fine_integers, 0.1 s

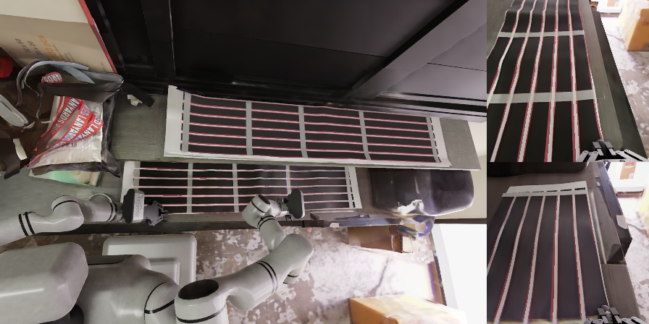R 184 -632 19, 1 -67 -74, -100 0 0, 9. L 190 -114 19, -1 -67 -74, -100 1 0, 9. Camera 146 -203 1001, 23 -22 -95, -5 -98 21
18379,-63219,1865,17954,-17896,6983,928,18960,-11414,1923,17822,-18009,6853,897

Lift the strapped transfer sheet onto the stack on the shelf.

18379,-63226,1867,17966,-17903,6977,0,18963,-11407,1951,17842,-18005,6849,0
